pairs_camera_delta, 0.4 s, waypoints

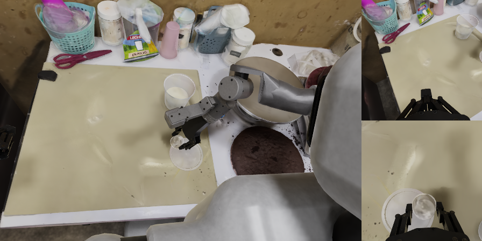R -5 61 740, -56 55 62, -43 -83 34, 42. L -328 19 452, 14 -35 93, 94 34 -1, 0. Camera 725, 18 -51 -84

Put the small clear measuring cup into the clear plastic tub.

R: position x=-47 y=-64 z=-11 rotation rx=-2.4 ry=-0.3 rz=+17.3 grip=-2 | L: position x=+0 y=-1 z=+0 rotation rx=+0.1 ry=+0.0 rz=+0.0
